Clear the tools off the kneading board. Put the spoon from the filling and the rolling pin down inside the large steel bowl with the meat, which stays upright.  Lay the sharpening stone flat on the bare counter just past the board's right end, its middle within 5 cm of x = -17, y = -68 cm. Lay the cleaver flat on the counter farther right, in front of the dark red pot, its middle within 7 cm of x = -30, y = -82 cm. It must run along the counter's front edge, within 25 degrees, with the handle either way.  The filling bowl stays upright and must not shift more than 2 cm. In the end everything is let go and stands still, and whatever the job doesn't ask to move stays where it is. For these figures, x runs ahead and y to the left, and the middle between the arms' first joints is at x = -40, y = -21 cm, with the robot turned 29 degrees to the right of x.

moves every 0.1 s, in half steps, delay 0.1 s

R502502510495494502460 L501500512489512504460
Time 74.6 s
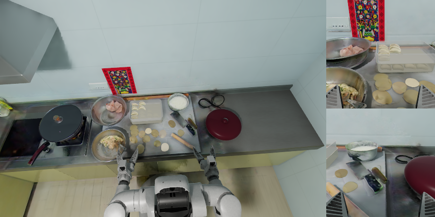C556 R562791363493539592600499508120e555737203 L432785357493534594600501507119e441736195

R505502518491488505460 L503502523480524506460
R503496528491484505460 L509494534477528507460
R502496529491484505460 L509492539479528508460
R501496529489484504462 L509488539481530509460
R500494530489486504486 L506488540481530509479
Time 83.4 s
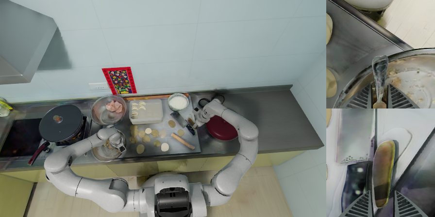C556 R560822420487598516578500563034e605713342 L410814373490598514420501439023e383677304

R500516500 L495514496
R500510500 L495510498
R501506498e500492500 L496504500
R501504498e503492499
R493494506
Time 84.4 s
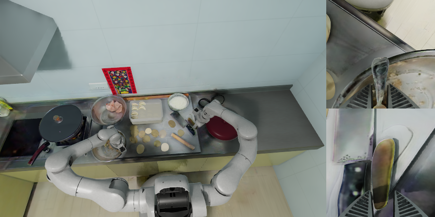C556 R560824420487598516578500563034e605713342 L410816373490599514421500439023e383679304

hold
hold
R501500498500500500467 L500500500500500500478
R501500498500500500467 L500500500500500500478
R501500498500500500480 L500500500500500500489
R501500498500500500481 L500500500500500500489
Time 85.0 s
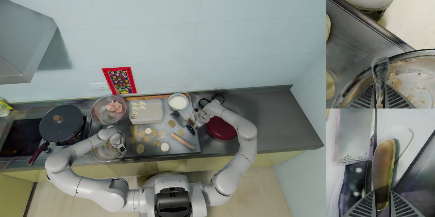C556 R560824420487598516578500563021e605713342 L410816373490599514421500439012e382679304

R501500498500500500481 L500500500500500500489
R502488501 L507474490
R502474501 L515448480
R502468496 L518426488504496500490
R502466495 L514420497508494501490
R504466495502502501490 L511418505509492504490
R506468485502506501490 L504424521510486502490e509458484
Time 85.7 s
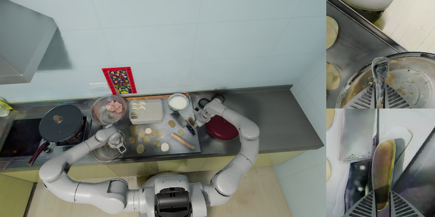C556 R560818418487598516578500563021e607710340 L411801369486598516424499435012e380676296

R511474474501508498490 L495430537512480503490e520444500
R512478473501506498490 L484434546513482506490
R514486469502506501490 L484458552512478503490
R517492462502510501490e532488466 L479478558511474500490
R514494467500508500490e525486472 L476492549509478500490e523472532
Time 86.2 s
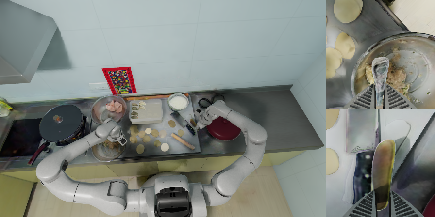C556 R563815410488598516581500558021e612709336 L408789380481596522436505424012e383669296

R510488476503508499490 L477500547507478499490e526476535
R513490471503508499490 L473496560509474500490
R514496467502508501490 L475500557507476499490
R514496467502508501490 L476508550507476499490
R514496463502510501490 L474506559509474500490
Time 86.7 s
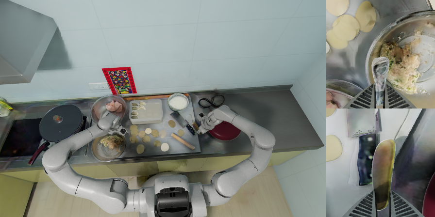C556 R566814400490598518586500551021e619708327 L402787396477594526455513412012e389666306

R513496466502508501490 L475506552507478499490
R512494468502508501490 L475508552507478499490
R513494464500510500490 L474506559508474497490
R512496468500508500490 L477506553507476499490
R514496469502508501490 L477506553507476499490
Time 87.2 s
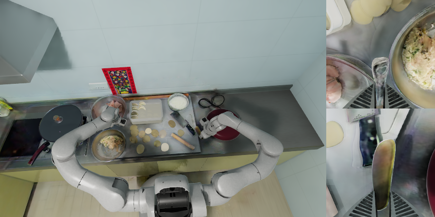C556 R569814391491598518589500545021e623709319 L396787409474592528473521406012e394667315

R514496463502510501490 L476506559509474500490
R513496466502508501490 L476506555507478499490
R514498469502508501490 L477508553507478499490
R517500466500510500490 L475506561510474498490
R516502468500508500490 L479506554507476499490
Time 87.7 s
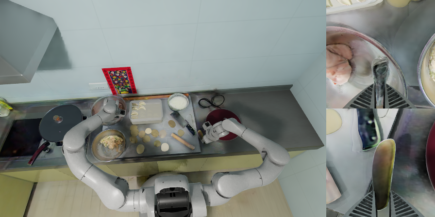C556 R573814381492598518592500538021e627712309 L389786426468590530496530405012e401671327

R519506478502506501490 L477516551507478499490
R522512484 L479520554507478499490
R520494509506504501490 L478522549507480499490
R513476534511504500490 L487518536504486500490
R513484530509502500490 L492524523503492499490
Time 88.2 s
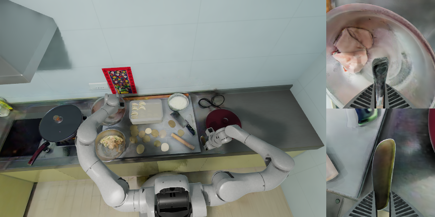C556 R577819373492598516594501535021e629711301 L384789438464589530512536407012e409678336

R513496519507502499490 L497528516
R512498516 L497528512500498500490
R510494517 L500524511
R509496515 L502518510499498497490
R508498512 L505516509
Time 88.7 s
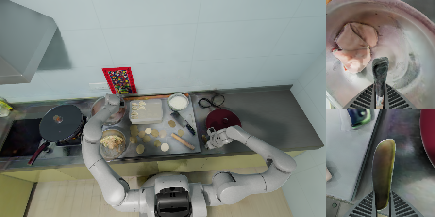C556 R579819375493598519594500534021e629710299 L381794442463588529516537409012e413683340

R509502508 L506514507
R508500508 L505514504
R507500510 L505512504501500498490
R508500508 L504512506
R508502506 L505510504
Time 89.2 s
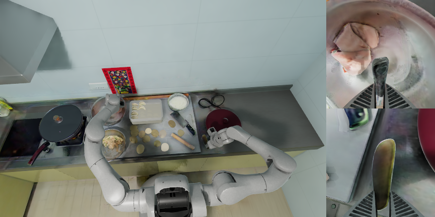C556 R580820375493598519594500534021e629710299 L381796443463588529517537409012e414685341

R507498510 L505506502
R505498509 L508502501
R503498508 L506502501
R504498506 L506502501
R504498506 L505500502
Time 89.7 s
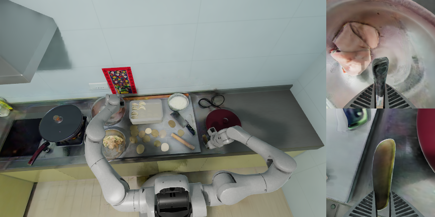C556 R580820375493598519594500534021e629709299 L381797444463588529517537409012e415686342

R505498504 L504500502
hold
hold
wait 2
R500512500 L498528504
R500526500497500501490 L496556509
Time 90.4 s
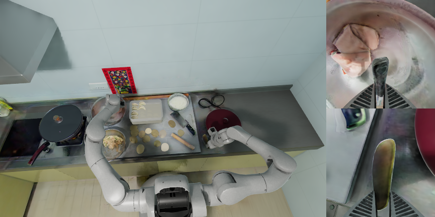C556 R581820376493598520594500534021e629709299 L381798444464588530517537409012e415687342

R501530498 L497570507
R503524499 L498564504
R501518498 L499552502499500502490
R500512500 L500530500
R500510500 L502524501
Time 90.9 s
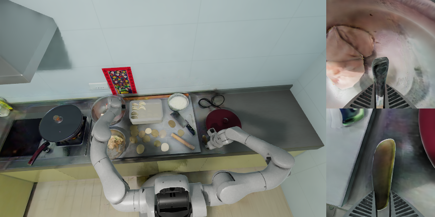C556 R581825376493598519594501534021e629708302 L380811446463588529517537409012e419696345

R500510500 L501524503
R500512500 L500526500
R500510500 L500522500
R500506500 L500514500
R500506500 L502510501
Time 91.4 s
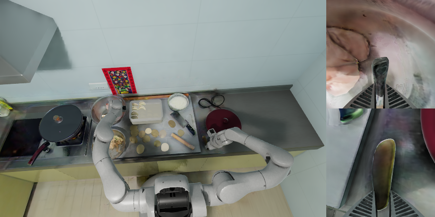C556 R581827376493598519594501534021e629708302 L380816446463588529517537409012e421700346

R500506500 L502510501
R500506500 L500512500
R499506502 L500514500
R499508502 L499512502
R500506500 L502510501
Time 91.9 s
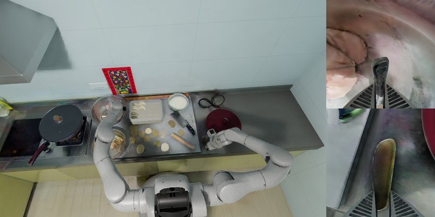C556 R581828376493598519594501534021e629708303 L380818446463588529517537409012e422702347

L502504501
hold
hold
hold
R500502500500500500538 L500502500500500500535
R500500500500500500538 L500502500500500500535
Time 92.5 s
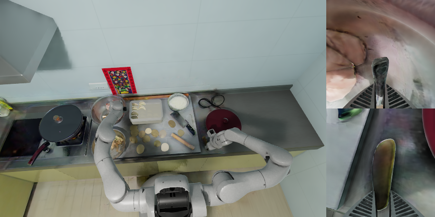C556 R581829376493598519594501534024e629708303 L380819446463588529517537409015e422702347

R499500502500500500531 L500500500500500500528
R500500500500500500507 L500500500500500500505
hold
hold
hold
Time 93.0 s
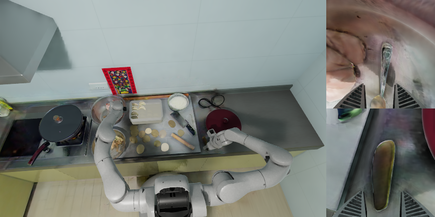C556 R581829376493598519594500534057e629707303 L380819446463588529517537409045e421701347

R500476500 L504470495501500498500
R500452500 L510442493502502495500
R490430507 L511410490503502493500
R485418515500498500500 L515396485502504490500
R475432533502494501500 L527406483501506492500
R471452542503492499500 L534424482502506495500
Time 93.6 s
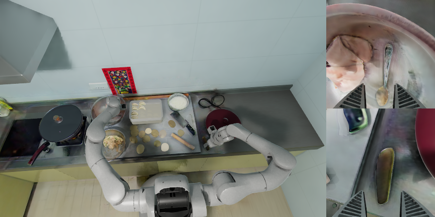C556 R579816378492598518594501534057e628705303 L386803444470590531516537408045e413689341

R472466538501492498500 L537440481502506495500e464460467
R469482536499492497500 L544456475500508496500e467472470
R464490543498492499500 L551470472499510497500
R463496540498492499500 L556478472499510497500
R465496539498492499500 L560484474498510499500
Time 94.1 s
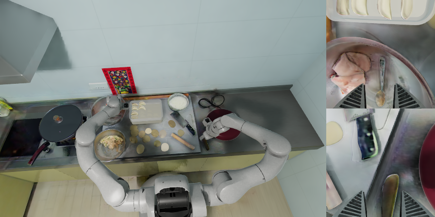C556 R570808390492598519591500541057e623694318 L400792437477591533509536407045e405679334

R463496540498492499500 L563492471498510499500
R463496540498492499500 L563496471498510499500
R461496540498492499500 L560496472498510499500
R460496541500492500500 L563496471498512499500
R463496540500492500500 L562496473500512500500e492500494
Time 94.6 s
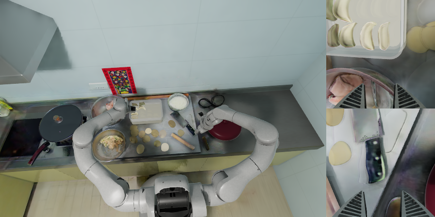C556 R560806401490598518588500548057e615689330 L416792430481592533500534406045e404676332

R464496541498490499500 L564496474500510500500e493502495
R466496542499490497500 L558504468498510499500
R471498535499492497500 L550506472496510498500
R479500523 L537500481498506499500
R483500519499496497500e481510518 L531498485500504500500
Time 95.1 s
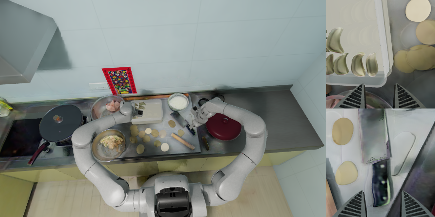C556 R552804411489598518585500553057e606688339 L429791425485593534493533406045e404676331

R485498515e485512515 L528498486500504500500
R491502511498496499500 L525498489500504500500
R493502510 L518498493500504500500
R492500509 L516498494
R493500506 L513496495
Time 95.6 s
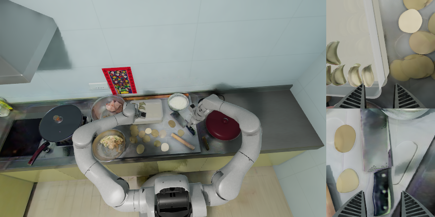C556 R549803415489598517584500555057e602689343 L435792422486593534489533406045e404675332

R493500506500498500500 L512496497500502500500
R493500506 L511498496
R493500506 L511498496
R494500504501498498500 L511498494500502500500
R495500502 L506498496
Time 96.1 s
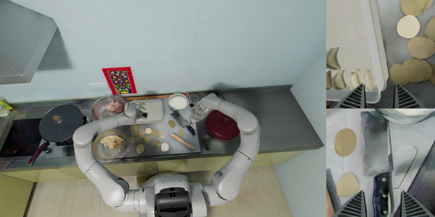C556 R548803416489598517583500556057e601689344 L438791421487593534488533406045e405675332

hold
hold
hold
hold
hold
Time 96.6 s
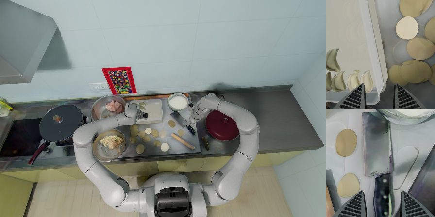C556 R547803416489598517583499556057e600690345 L438791421487593534488533406045e405675332

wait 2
R498530504499498502500
R496558509
R492568508
R494542504
R495534502
R496534505
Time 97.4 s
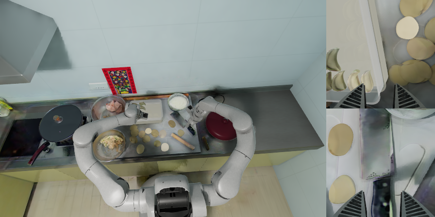C556 R547814418489598517582500557057e598696347 L438791421487593534488533406045e405675332

R496536505
R497530503
R497522501e497522503
R497518501e498522504
R502518501
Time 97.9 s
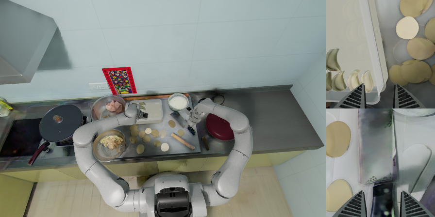C556 R545820420488598517582500557057e597700348 L438791421487593534488533406045e405675332

R503516499
R499512502
R497510503
R496510505
R495510502
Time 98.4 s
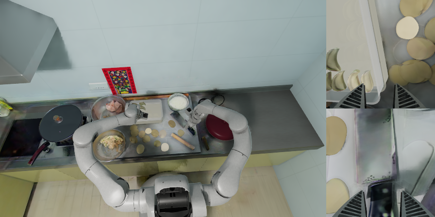C556 R546823420489598517582500557057e597702348 L438791421487593534488533406045e405675332

R497506503
hold
hold
hold
hold
hold
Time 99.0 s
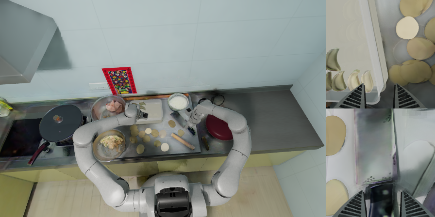C556 R546824420488598517582500557057e596703348 L438791421487593534488533406045e405675332

hold
hold
R500500500500498500460
R500500500500498500460
R500500500500500500463
R500500500500500500465
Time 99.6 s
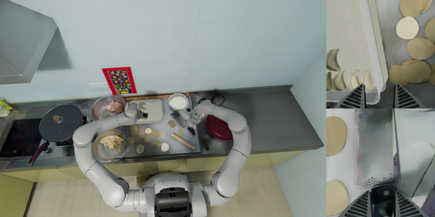C556 R546824420488598517582500557037e597702348 L438791421487593534488533406045e405675332

R500500500500500500465
R500500500500500500465
R512498483500496500490 L518500493497504501500
R523496468500492500490 L537500486497506501500
R535488450498490499490 L554500476497508501500
R540480443500488500490 L560502472497510501500
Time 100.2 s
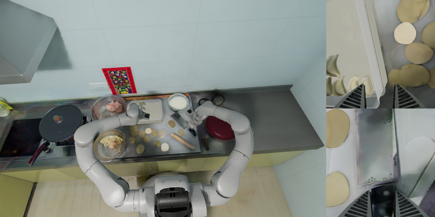C556 R548824416488598516580500560037e600701346 L443791419488593534485532406045e407674333

R529480458500490500490 L546504479498508499500
R527468464499488502490 L541504481498508499500
R531458459498484504490e546492455 L547506477497508501500
R536452453498484504490e552494446 L555506474497508501500
R525466467498492504490 L537506481497506501500
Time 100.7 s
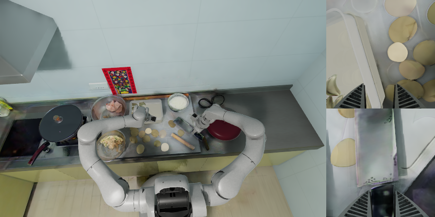C556 R557817403485598513571501571037e612698336 L457791413490594534478531407045e411673335

R521472461497486503490 L542506479497508501500
R527470448497474503490 L555504474496508500500
R524470450496476505490 L556506472496508500500
R518474453498476505490 L557506470497510501500e521510516
R518482449498472505490 L565508467496512500500
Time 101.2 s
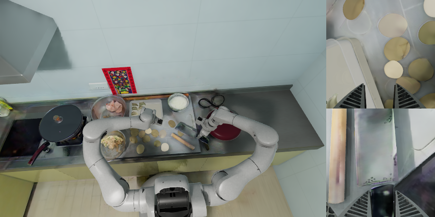C556 R563812392481598507558506581037e619696326 L467790409492594533473530408045e416673338

R508484458498476505490 L554510471496510500500
R517486466498476504490 L553510473497508501500
R534490462498472504490 L562510468497508501500
R529490469498478504490e520510461 L556510472496510500500
R536490483500478504490 L552510475496510500500
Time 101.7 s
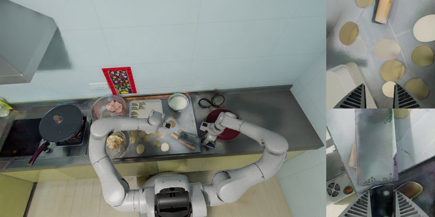C556 R570811380479598498538510592037e625697316 L482791403494595531466528410045e423674341

R555498480498476504490 L555510474496508500500
R562496483498476504490 L559510471496508500500
R562494494501478503490 L553512473497508501500
R564496498501480503490 L552512475497508501500
R569498497499480502490 L553514473496508500500e545498507
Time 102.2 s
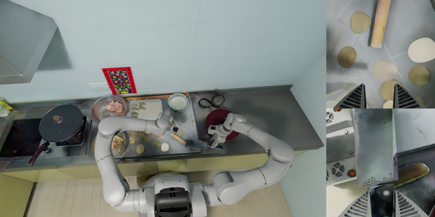C556 R587812374479597490515513598037e628700307 L497793396497595530458526413045e433675344

R546498500499488502490 L536510483497506501500e533494504
R548502499502490501490 L538506488499506502500
R562506494502488501490 L547508483497508501500
R571504498502488501490 L554512476496508500500
R546502500501492503490 L537510481497506501500
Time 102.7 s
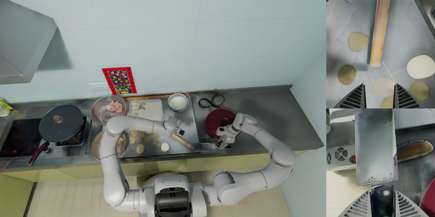C556 R600813373479597488505513599037e629703303 L506794392497596528454524414045e441675346

R548506499502496501490 L539512480497506501500
R563510497500496500490 L546514479496506500500
R573512497500496500490e499502502 L552516475496508500500
R549510498 L537512481497506501500
R548510499502498501490 L537512479497506501500e537496496
